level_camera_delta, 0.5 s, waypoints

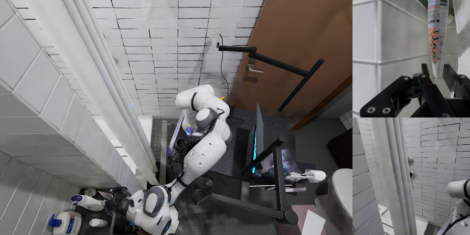R -342 877 152, -88 23 40, -41 1 -91, 25. Camera 1120, 0 82 57, 100 0 0

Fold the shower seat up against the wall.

R573484505496507495499
